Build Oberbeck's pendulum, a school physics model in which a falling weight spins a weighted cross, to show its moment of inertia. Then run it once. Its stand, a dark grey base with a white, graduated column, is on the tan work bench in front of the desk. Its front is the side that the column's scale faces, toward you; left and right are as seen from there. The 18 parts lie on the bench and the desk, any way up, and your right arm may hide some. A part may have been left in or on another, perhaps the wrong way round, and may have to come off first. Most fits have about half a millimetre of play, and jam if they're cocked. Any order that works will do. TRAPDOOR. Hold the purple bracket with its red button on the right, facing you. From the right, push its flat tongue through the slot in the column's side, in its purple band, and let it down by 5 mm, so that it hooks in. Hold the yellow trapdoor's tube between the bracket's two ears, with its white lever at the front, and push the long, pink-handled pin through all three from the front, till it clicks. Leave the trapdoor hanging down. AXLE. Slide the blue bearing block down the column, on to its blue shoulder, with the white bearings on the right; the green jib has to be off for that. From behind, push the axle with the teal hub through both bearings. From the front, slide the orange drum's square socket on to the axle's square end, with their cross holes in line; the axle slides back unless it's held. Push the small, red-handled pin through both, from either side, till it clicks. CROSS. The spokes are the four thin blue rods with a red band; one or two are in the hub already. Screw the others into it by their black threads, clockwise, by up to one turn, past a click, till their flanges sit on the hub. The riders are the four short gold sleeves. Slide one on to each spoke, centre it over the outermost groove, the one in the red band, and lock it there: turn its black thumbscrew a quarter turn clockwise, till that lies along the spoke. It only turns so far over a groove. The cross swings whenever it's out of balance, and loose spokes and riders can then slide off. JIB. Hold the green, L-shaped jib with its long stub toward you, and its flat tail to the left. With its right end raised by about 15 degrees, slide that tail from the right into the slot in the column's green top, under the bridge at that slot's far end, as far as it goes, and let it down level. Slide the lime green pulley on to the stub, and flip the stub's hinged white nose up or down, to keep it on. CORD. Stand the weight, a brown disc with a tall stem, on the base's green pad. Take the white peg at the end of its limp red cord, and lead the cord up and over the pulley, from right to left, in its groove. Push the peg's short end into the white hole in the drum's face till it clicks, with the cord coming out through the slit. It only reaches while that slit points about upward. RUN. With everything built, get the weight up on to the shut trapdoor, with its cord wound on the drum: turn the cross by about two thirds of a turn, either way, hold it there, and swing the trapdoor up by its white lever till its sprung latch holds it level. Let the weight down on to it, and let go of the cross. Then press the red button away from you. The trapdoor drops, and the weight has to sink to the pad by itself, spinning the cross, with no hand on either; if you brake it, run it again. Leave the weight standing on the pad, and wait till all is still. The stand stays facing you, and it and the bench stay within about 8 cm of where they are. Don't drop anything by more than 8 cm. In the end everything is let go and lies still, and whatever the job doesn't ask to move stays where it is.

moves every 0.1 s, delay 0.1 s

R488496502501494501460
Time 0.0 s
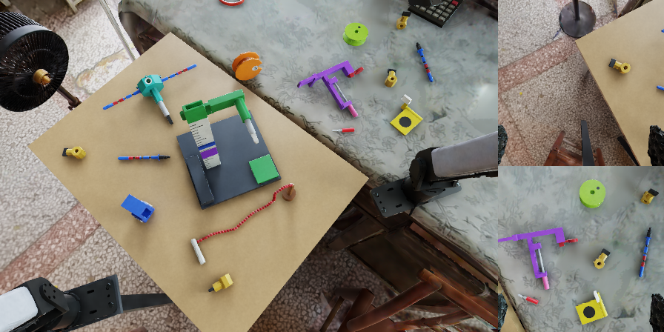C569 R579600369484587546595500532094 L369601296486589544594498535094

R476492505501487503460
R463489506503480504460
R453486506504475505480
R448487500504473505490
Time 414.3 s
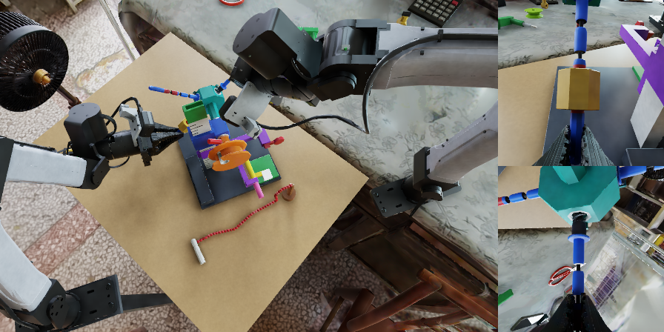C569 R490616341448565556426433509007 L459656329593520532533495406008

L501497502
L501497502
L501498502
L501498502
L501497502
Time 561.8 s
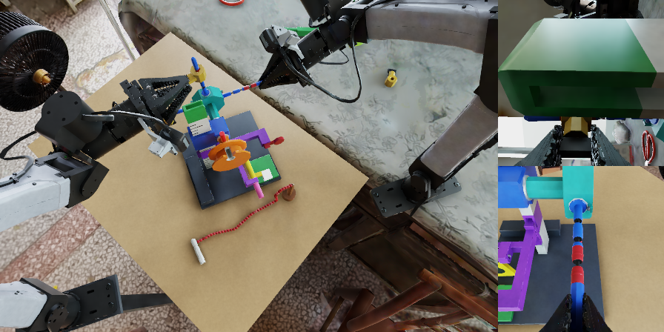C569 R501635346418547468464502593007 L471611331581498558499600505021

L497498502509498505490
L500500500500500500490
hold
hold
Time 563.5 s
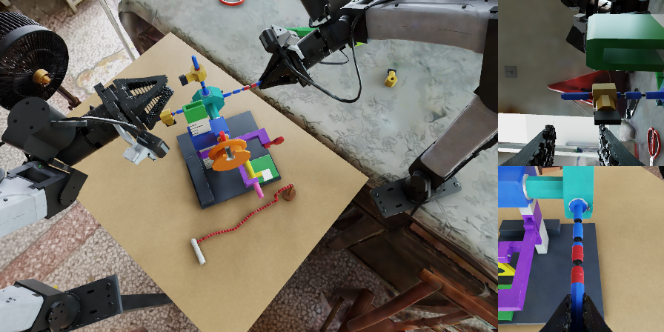C569 R501635346418548468465502593007 L464606326582496558505600500031

L498535503468504495500
L499533505465504493500
L499527506464504491500
L500526506463504491500
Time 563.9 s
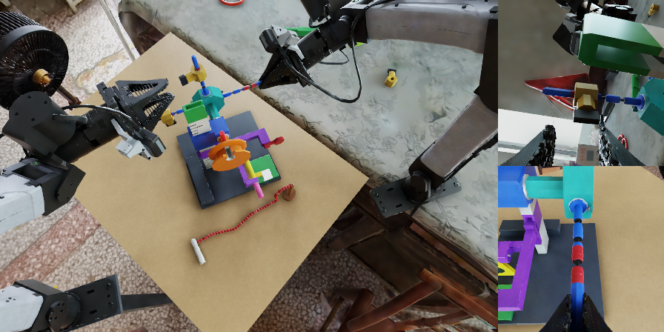C569 R501635346418548468465502593007 L464608327583502555512597478031

L499527506461504491500
L499528505461504491500
L499528505460504491500
L500529504460504491500
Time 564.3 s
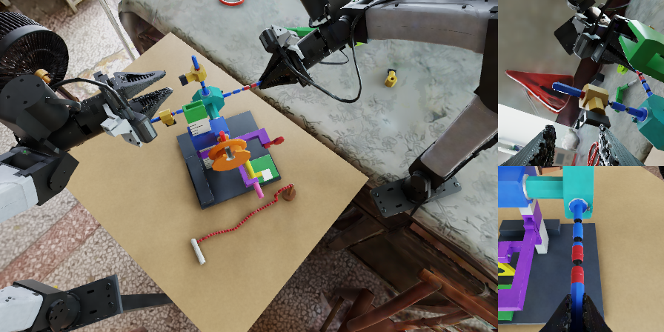C569 R501635346418548468465502593007 L463606328585505552521588457031

L500527504460504491500
L499527504460504491500
L499527504460503491500
L499526503460503491500
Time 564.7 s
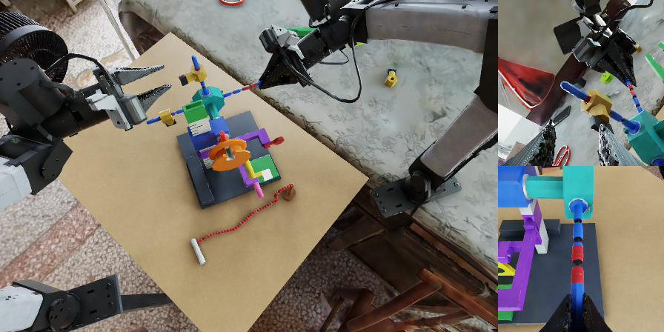C569 R501635346418548468465502593007 L463604329587508548528572437031

L499526502460503491500
L498525503460503491500
L498524503460503491500
L498524503460503492500
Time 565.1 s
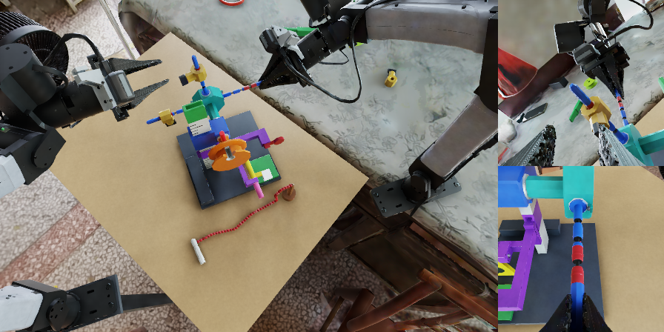C569 R501635346418548468465502593007 L463601330589510544533552421031

L499521501462503492500
L499519500463502492500
L500517501465502492500
L501514502466502493500
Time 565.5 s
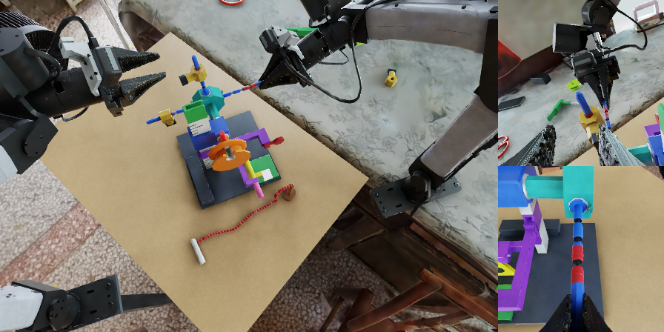C569 R501635346418548468465502593007 L463598330591511541536530412031

L504517503471502495500
L506523504475502497500
L508530505477502498500
L510531505479502499500
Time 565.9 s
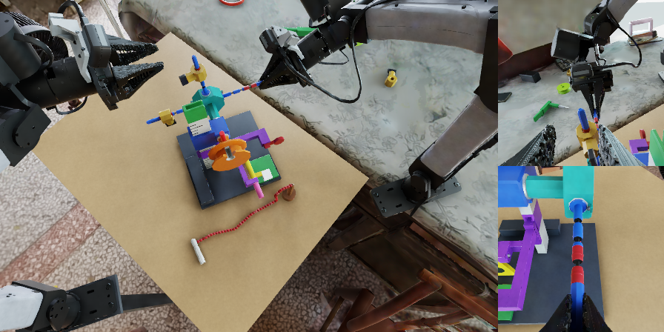C569 R501635346418548468465502593007 L463594330591511540538517409031

L511528505481502499500
L513525504482503499500
L510526504484502500500
L507527504485502501500
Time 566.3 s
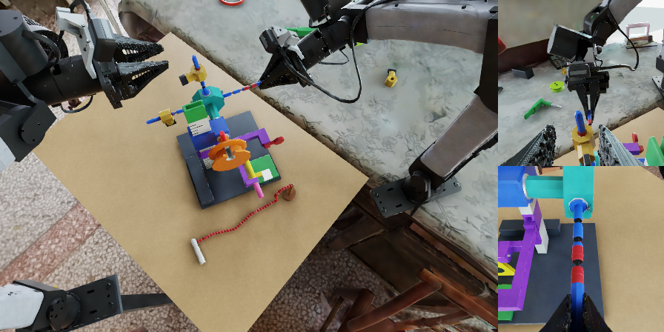C569 R501635346418548468465502593007 L466594331592511538537511408031

L505528503486501501500
L504528503487501501500
L504528503487501502500
L504528503488501502500
